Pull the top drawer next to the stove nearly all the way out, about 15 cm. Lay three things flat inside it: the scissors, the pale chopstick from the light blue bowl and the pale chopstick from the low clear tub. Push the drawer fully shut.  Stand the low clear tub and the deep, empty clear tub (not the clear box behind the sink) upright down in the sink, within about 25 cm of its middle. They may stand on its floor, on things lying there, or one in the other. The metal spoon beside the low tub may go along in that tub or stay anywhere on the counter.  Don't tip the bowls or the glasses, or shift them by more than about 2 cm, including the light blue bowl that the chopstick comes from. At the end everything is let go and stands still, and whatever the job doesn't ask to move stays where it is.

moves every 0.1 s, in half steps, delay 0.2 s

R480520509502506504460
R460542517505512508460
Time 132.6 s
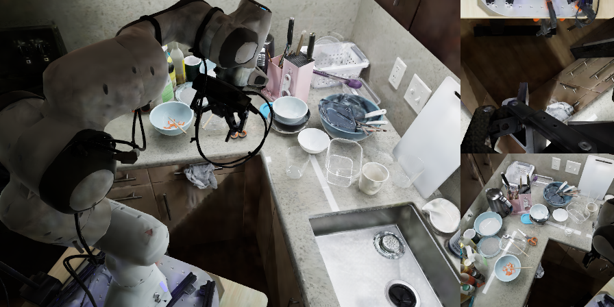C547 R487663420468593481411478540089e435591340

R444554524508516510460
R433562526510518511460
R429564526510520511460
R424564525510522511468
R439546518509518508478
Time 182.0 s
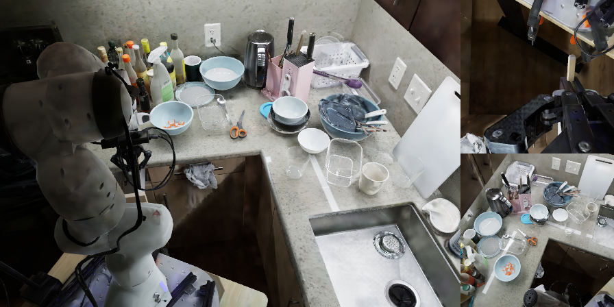C547 R423722429509591459402501482006e433590360

R432546454498504503495
R423552450496504502495
R439544458
R438550460496504502495
R436554463498506503495
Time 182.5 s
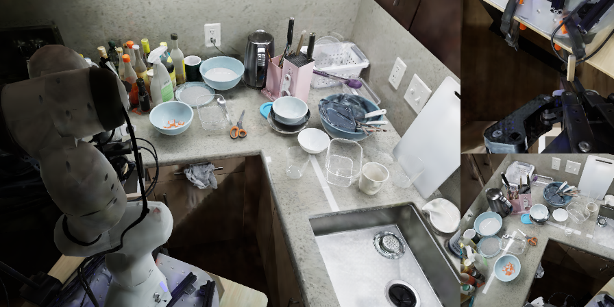C547 R410728422510589456402501481006e431590363

R429562462496506502495
R445552467496506502495
R450562485
R456572505
R453584517501506503495
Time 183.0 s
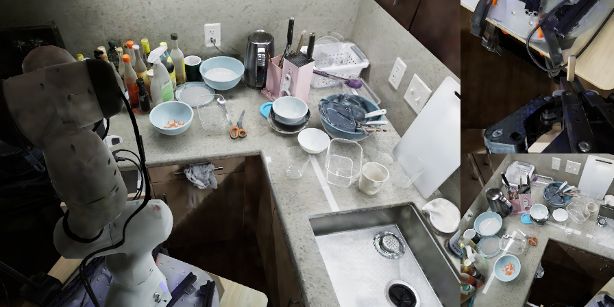C547 R399736417510588454402501481006e428592370

R464570512
R468568527
R474562545502502501495
R477562561
R481560574506502502495
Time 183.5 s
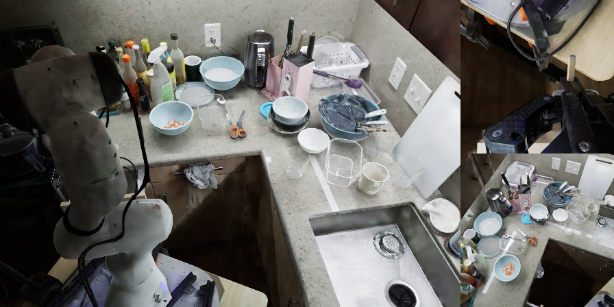C547 R392747420508588454402500482006e424596384

R486558584506502502495
R489552583506502502495
R491552584509502501495
R490552586513502501495
R491546573513502501495
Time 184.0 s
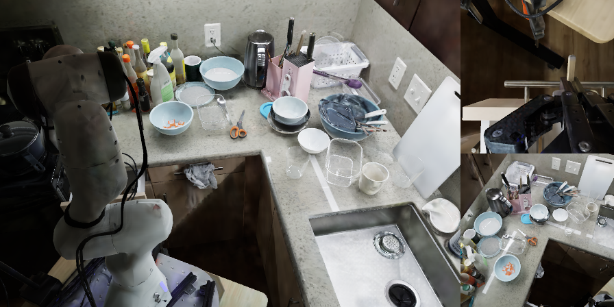C547 R388755435507590457402500482006e421603397

R491550573519502503495
R490552575527502503495
R495542556522502502495
R496552543527502503495
R497564538533500504495
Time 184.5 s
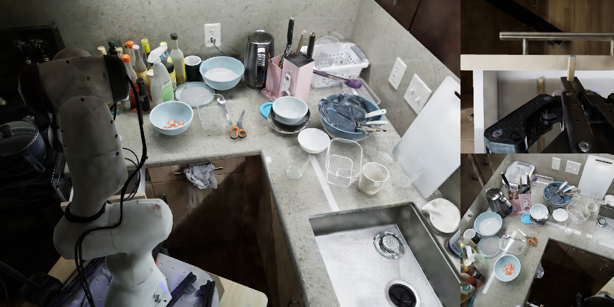C547 R385763450505594467401499483006e419609406

R500576526537500505495
R505578508536500504495
R507564493528500504495
R508550491522500502495
R510538492518502502495
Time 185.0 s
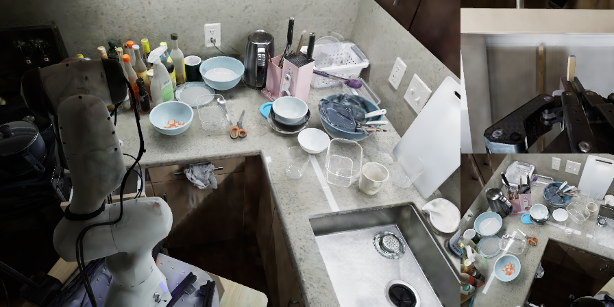C547 R384775458502599486401500483006e416615411

R510530495515502503495
R510524495513502501495
R512516493511500502495
R512514493509500501495
R510512492506500502495
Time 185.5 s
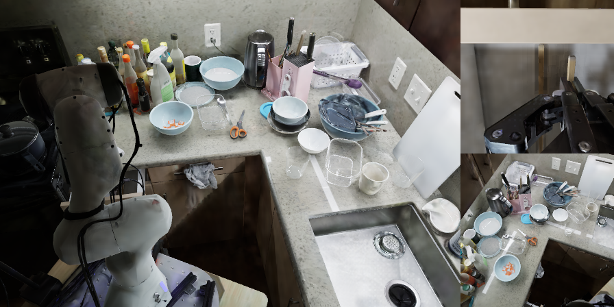C547 R383784458501600494401500483006e411620414

R510514492
R510514492
R510512495
R509506497
R508502498
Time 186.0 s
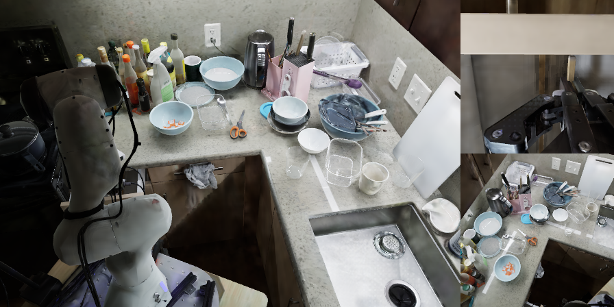C547 R384787457500600496401500483006e410622415

R507498500
R507498500
R508498498
R508498495
R507498493
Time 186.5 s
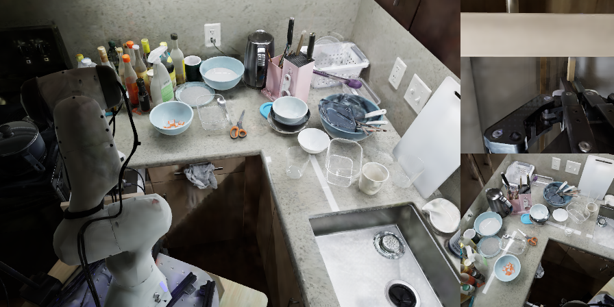C547 R384788458500600496401500483006e410623416

R504496493
R502496494
R502494497
R501494498
R500494500
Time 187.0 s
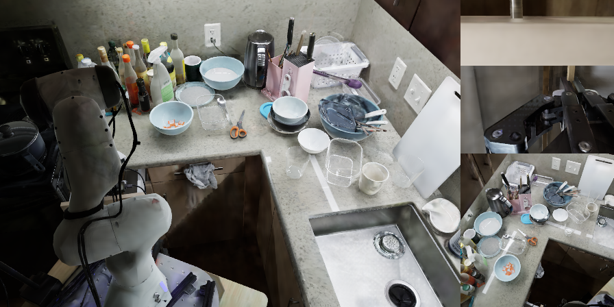C547 R385788457500600498401500483006e409623416

R500494500
R500494500501500498517
R500494500501500498517
R501496498500500500516
R501498498500500500507
hold
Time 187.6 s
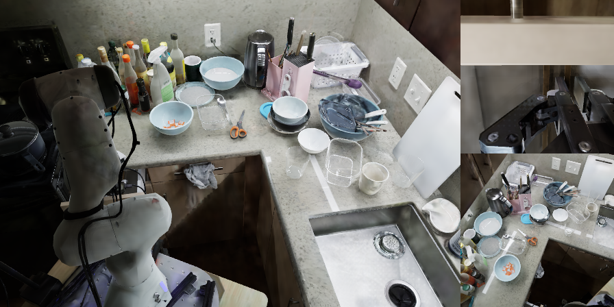C547 R385787457500600498401500483019e409623415

hold
hold
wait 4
R500458500
R499416502
R500372500
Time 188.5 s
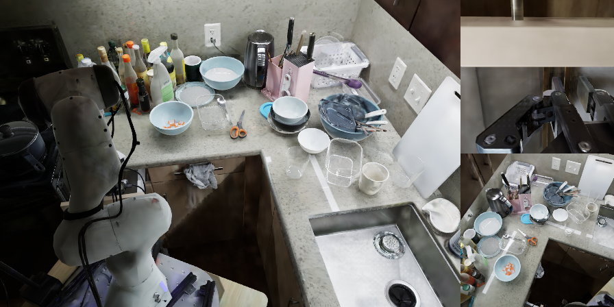C547 R385787457500600498401500483023e410621414

R502340494
R510324492
R519322489
R545334496
R565346502
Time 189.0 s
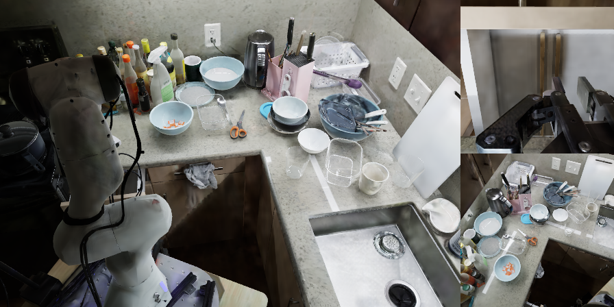C547 R384766460501600500401501484023e416608402

R583360511
R590368515496496502500
R595378523496490502500
R598386529498484503500
R590412534499476502517
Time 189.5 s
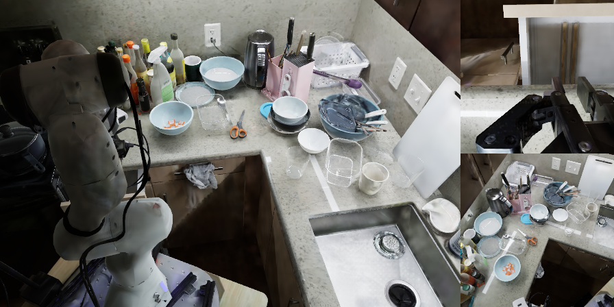C547 R398738464502600500401502485023e427595382

R581434537499470502517
R571452541499466502514
R544472531499472502505
R544486538500466500500
R552494545500458500500
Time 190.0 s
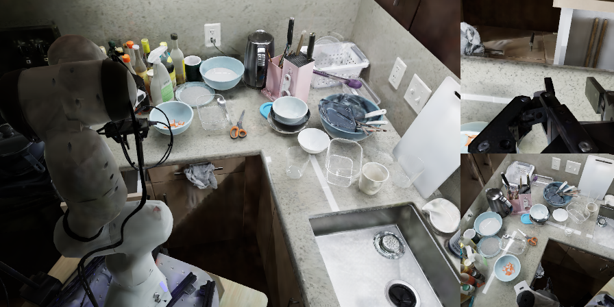C547 R416723470503600502404503473040e433592372

R547496545500462500500
R558502554501458498500
R564506560502454497500
R551510557502460497500
R557510563504458498500
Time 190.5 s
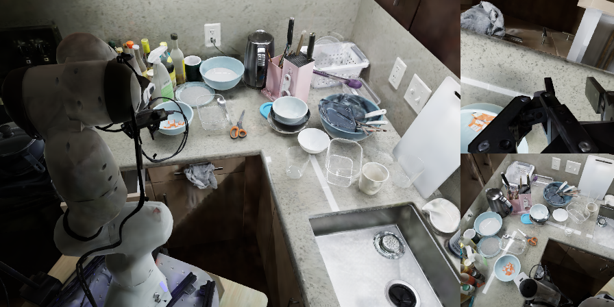C547 R426721475503600504411504454040e434592373

R563512569505452496500
R553510562504458498500
R559512564504458498500
R563512569504454498500
R550510563504460498500
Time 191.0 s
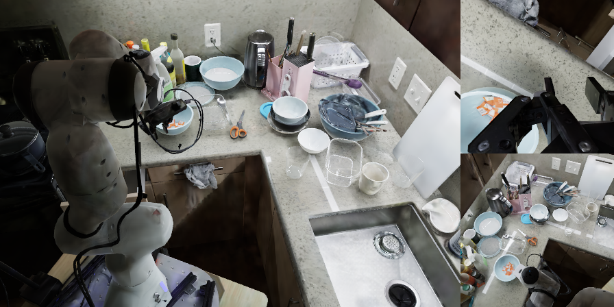C547 R438721483504600507425508435040e436593378

R555512566506458499500
R559512571504454500500
R547512564504460500500
R556512569504460500500
R561512572506456502500
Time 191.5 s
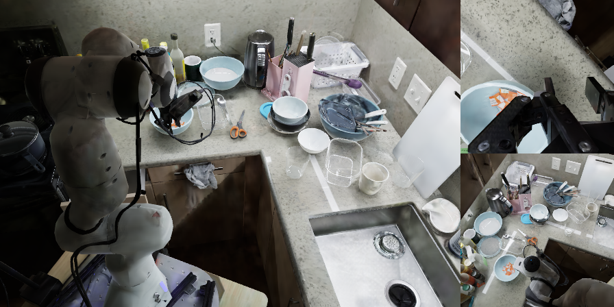C547 R450721490505599511443512418040e438595383

R549512565506462502500
R556512569506458502500
R561514572507454500500
R548512566506460502500
R553514572506458502500
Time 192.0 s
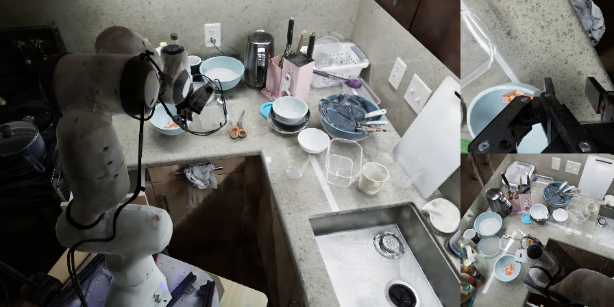C547 R462721498503599514464515408040e440597389

R556514576507454500500
R544514569506460502500
R548516569506460502500
R545516567505460503500
R543514566505462503500
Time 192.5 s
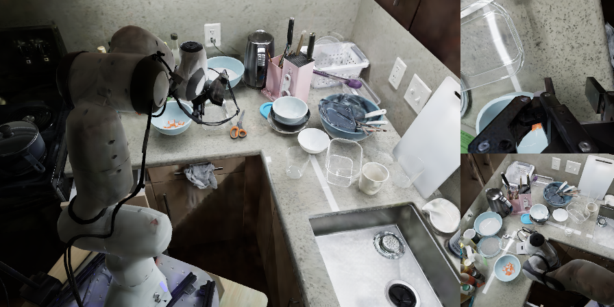C547 R474721506502598518487518403040e444601395

R529514554502472504500
R523512550502474504500
R516512546501476506500
R512510544501476506500
R512510541501478506500
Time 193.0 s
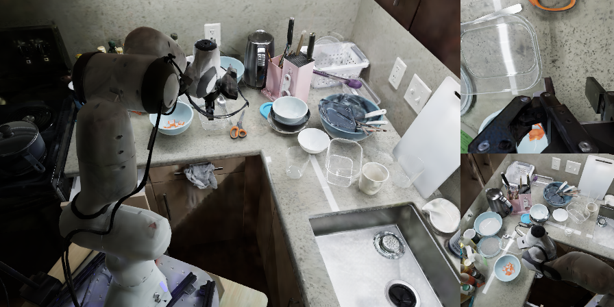C547 R483722512501598520504520402040e448604400

R510512537503482507500
R508512536503482507500
R506512535503484507500
R504510534501484506500
R503510533501486506500
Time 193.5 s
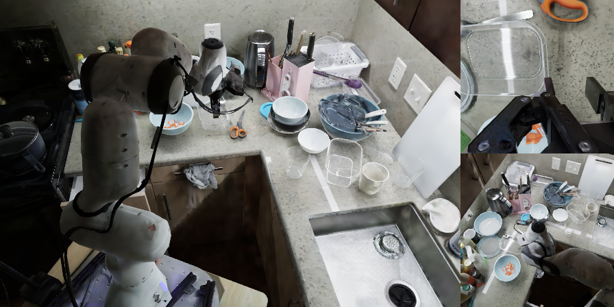C547 R487722515500598521513521403040e450606402

R498510529500488507500
R493512526502490508500
R492512523502492508500
R490510522502492508500
R489510521500494507500
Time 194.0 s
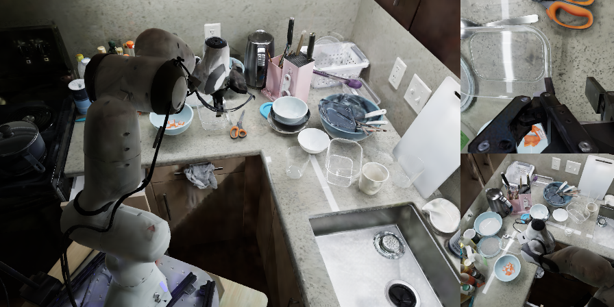C547 R489722517499598521517521404040e452608404

R489510521500494507500
R493508519501494506500
R496508514
R500504507
hold
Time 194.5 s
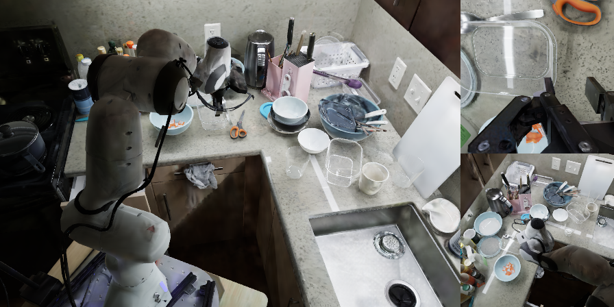C547 R487723519496598522519522404040e452609405

hold
R498496496
R498498496
R498498496
R499498494
R499498494
R499498494
R499498494
R499498494
R500526504500498500500
R500554514500494500500
R500568522500492500500
R502588530501492498500
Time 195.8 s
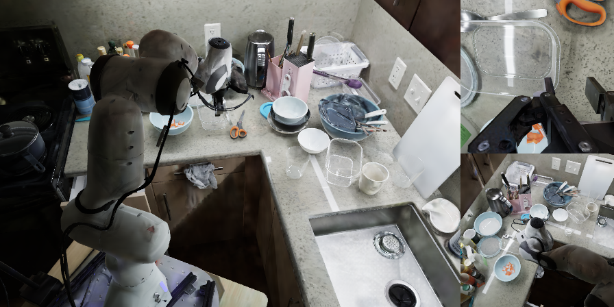C547 R487725520495598522520522405040e453610406

R506596542503492499500
R507578540504494498500
R509572541
R507568540
R507556538
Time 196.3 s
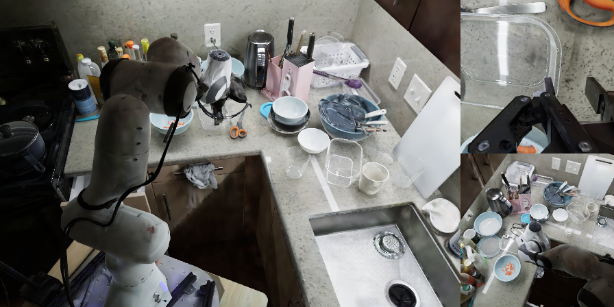C547 R486738521494598519524520405040e455616412

R507546533
R508534529
R509524527
R508516524506500499460
R508512522506500499460
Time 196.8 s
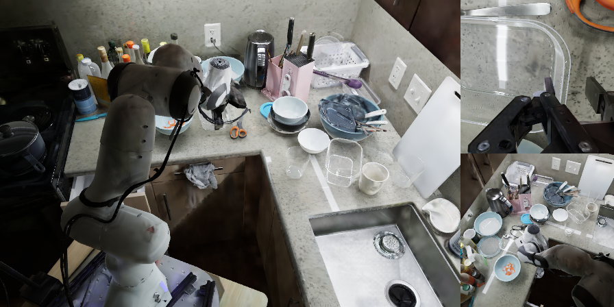C547 R486746523494598520524520405040e457621416

R506510520506500499463
R507510519504500498473
R505510518504500498483
R505512515503500499493
R504510512
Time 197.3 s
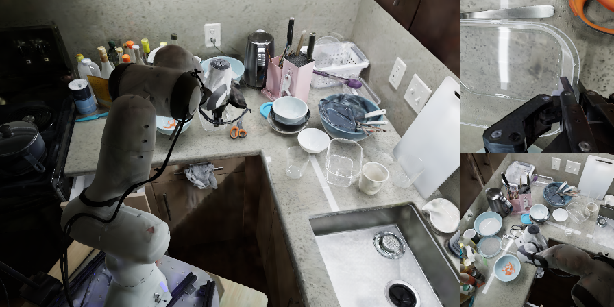C547 R486747525494598521524522405006e457622417

R503510507
R502510504
R501510498
R499510497
R499510497
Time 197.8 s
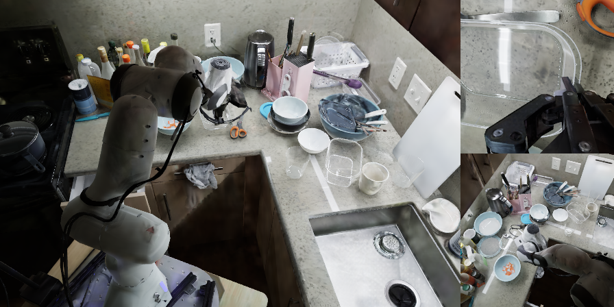C547 R487747527494597522524523406004e457623417

R500510496
R501472487
R504434479
R506392468
R505350458
R499366457
R494356446
R492356438
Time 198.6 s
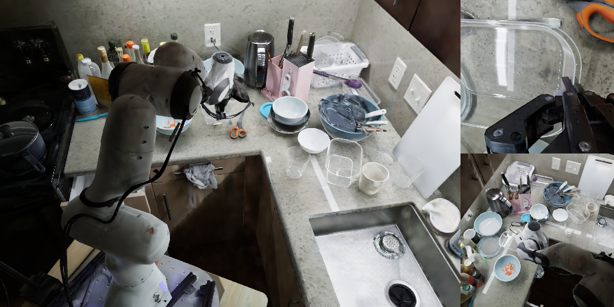C547 R489738527494597524524524406004e457620414

R492390442494498498497
R490422449494498498497
R491454454494498498497
R492476461494498498497
R494482465494500498497
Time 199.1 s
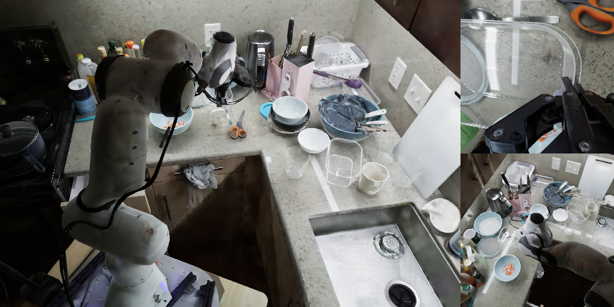C547 R490719524494597524524525406004e455611406

R494480468
R494476472
R496476481
R497484486
R499494494
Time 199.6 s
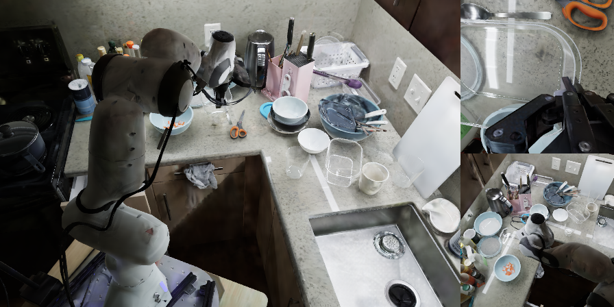C547 R489718520494597522526523406004e454609404

hold
R501508503
R501506506
R502504508
R502504508
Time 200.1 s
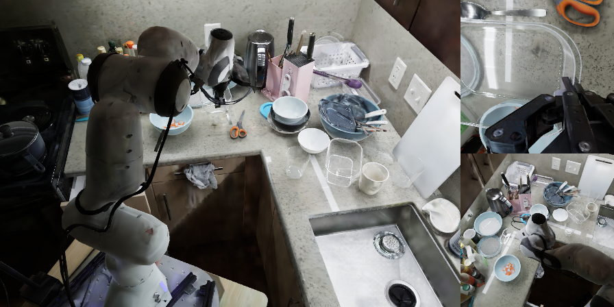C547 R488716518494598521525522406004e454607402

R502504508
R502504508
R503502509
R503502509
R503502509
R502500508
R503500507
R522496481501508498497
R540494457501518498497
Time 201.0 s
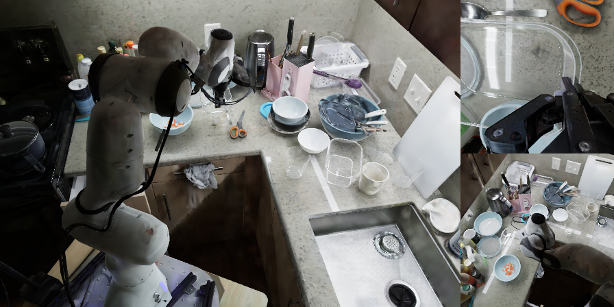C547 R488717519494598521524522405004e454607402

R553492436500524500497
R558490416500530500497
R556484405500532500497
R552480400500532500497
R533480415500526500497
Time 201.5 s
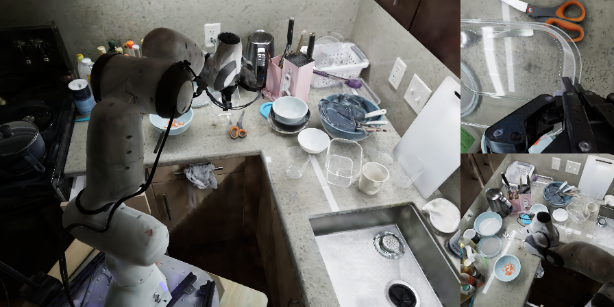C547 R498717514497598522513522403004e455606401

R532480416502526501497
R535480413502528501497
R542482406502530501497
R533484419502524501497
R535484416502526501497
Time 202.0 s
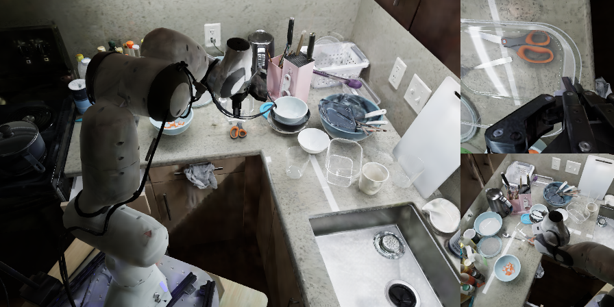C547 R508716502502598522495522402004e455602394

R536484414502528501497
R541484407502530501497
R530486420502524501497
R532486416502524501497
R532488413502526501497
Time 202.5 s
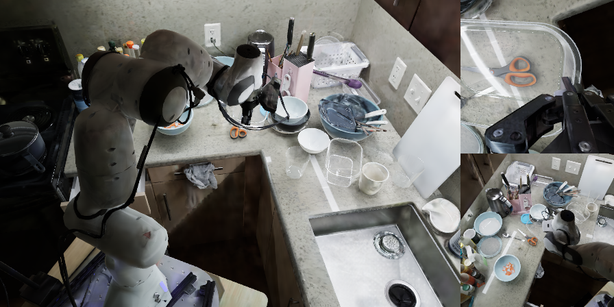C547 R518714490505598521479522405004e455599389

R539488406502528501497
R529488419502522501497
R530490417500522500497
R531490415501522498497
R536492407501526498497
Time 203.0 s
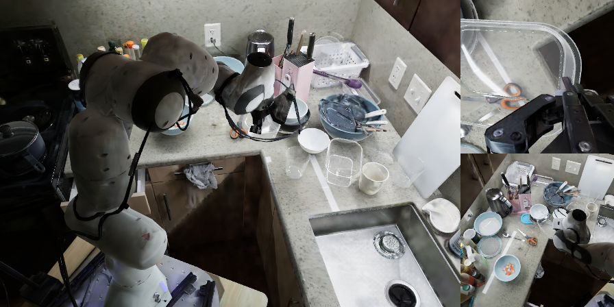C547 R528714477508598520464522409004e455597384

R526492419503520499497
R527492417502520501497
R527494413502520501497
R533494407502524501497
R525494421502520501497
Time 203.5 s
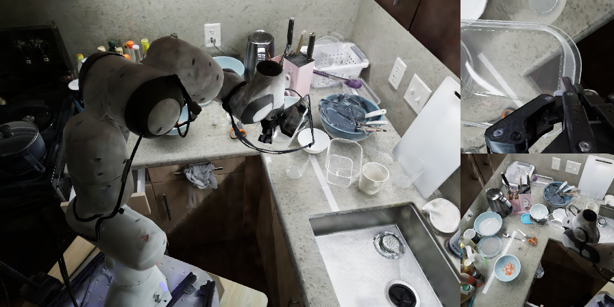C547 R537714464511598519452522415004e455596379

R524496418503520499497
R525496416503520499497
R530498410503522499497
R521496423502516501497
R523496420502518501497
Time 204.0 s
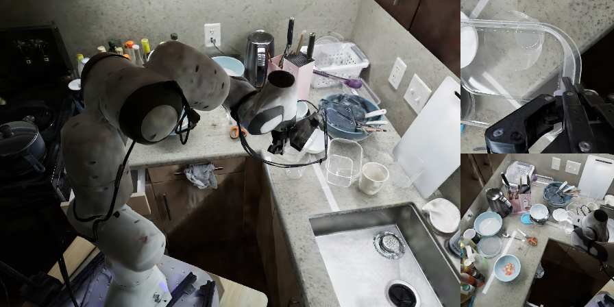C547 R546714452514598517442522422004e456595376

R524496418502518501497
R528498411502522501497
R520498425503518499497
R521498423503518499497
R522498421503520499497
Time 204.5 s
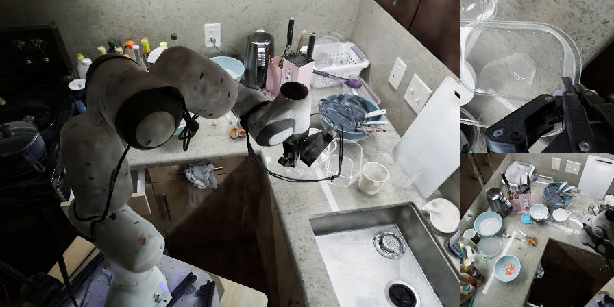C547 R554715439516598515433522429004e457595374

R527498413502522501497
R520498428502518501497
R524500425502518501497
R525502424502520501497
R532504416503522502497
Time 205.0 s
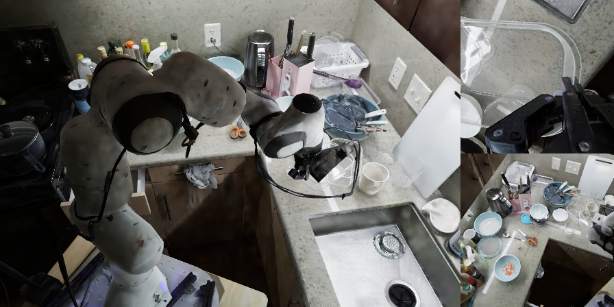C547 R562715426518598513425522438004e459595372

R525506431503518502497
R528510430503518502497
R533514433503518502497
R542518427504520500497
R536516440503516499497
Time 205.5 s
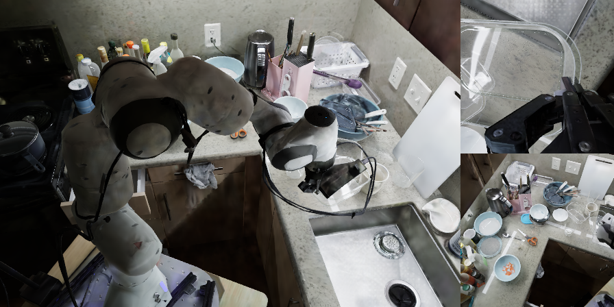C547 R569715412519598511418522447004e460595370

R540520438503516499497
R541524436503516499497
R545528429504516500497
R539524439503512502497
R540528438502512501497
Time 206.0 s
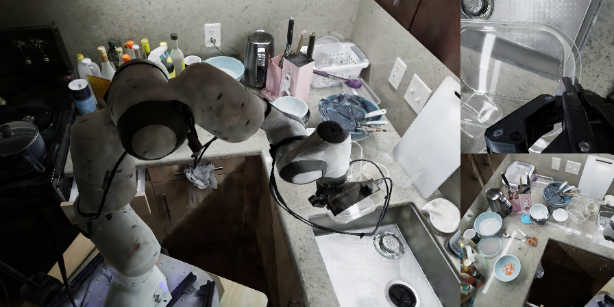C547 R576718400521598508412522458004e465597371

R543532437503512499497
R547538430503512499497
R539532442503508499497
R542536439503508499497
R543540440503508499497
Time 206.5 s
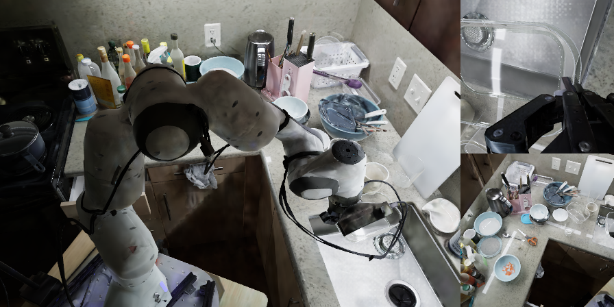C547 R584724388521598507408522467004e471600373

R547546435503510499497
R539540447503508499497
R542542446501508498497
R545544445502508497497
R548548440504508498497
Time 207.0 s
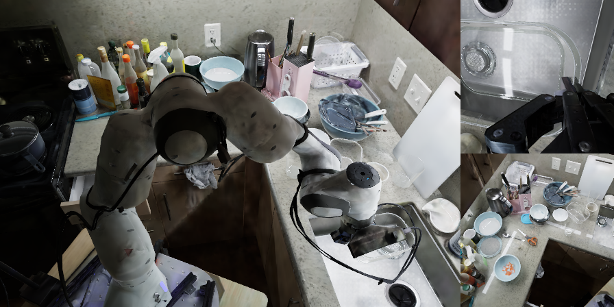C547 R591732376520598505406521474004e480605375

R540540449504506498497
R537548450504506498497
R536556454502506497497
R539568454502506497497
R531556463
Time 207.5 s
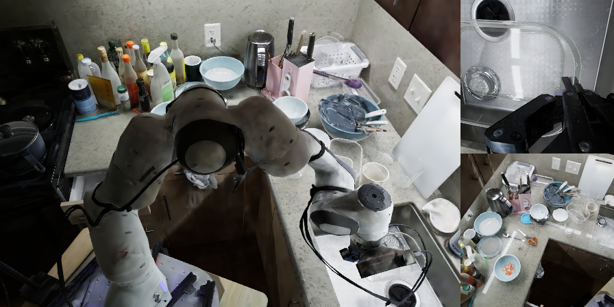C547 R598740367521598503404521480004e488612375

R526566471
R519574481502500497497
R516584486
R512568489
R512572489
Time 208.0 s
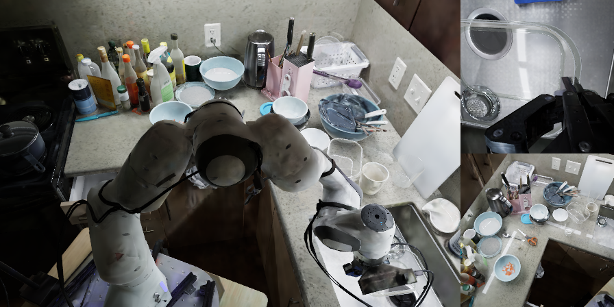C547 R601753362521598503404521484004e497620374

R511574490
R512580493
R510564492
R511560490
R511552490
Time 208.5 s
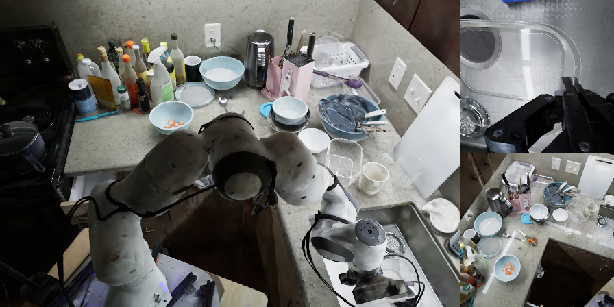C547 R602769361521598503403521484004e504630373

R510544492
R508538491
R508526491
R508520491
R508516491
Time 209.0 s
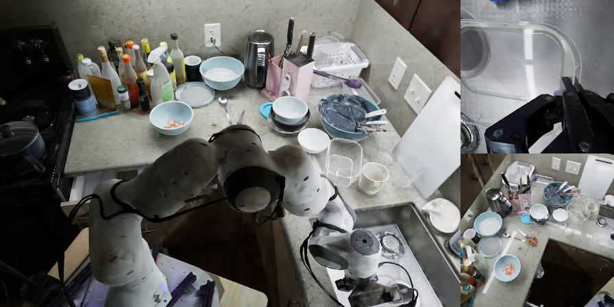C547 R602780361521598503403521484004e508637372

R506514490
R505514492
R504514491
R504514491
R504510491
